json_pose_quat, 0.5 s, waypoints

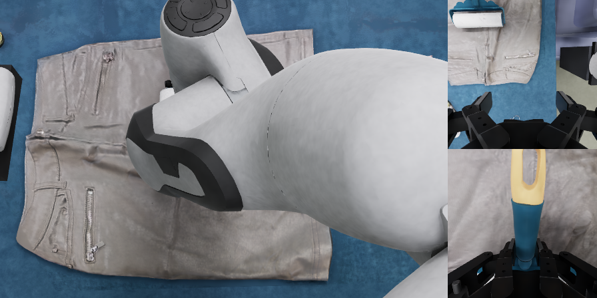R 473 12 68, 0 -4 -100, -100 -3 0, 25. L 327 246 315, 0 -1 -100, -100 2 0, 85. Camera 152 0 869, 34 0 -94, -1 -100 0
{"right": {"position": [0.473, 0.012, 0.068], "rotation": [0.013, 0.717, -0.697, 0.014], "gripper": 0.025}, "left": {"position": [0.327, 0.246, 0.315], "rotation": [0.003, 0.701, -0.713, 0.003], "gripper": 0.085}}

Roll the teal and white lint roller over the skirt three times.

{"right": {"position": [0.470, 0.010, 0.068], "rotation": [0.015, 0.717, -0.697, 0.011], "gripper": 0.000}}
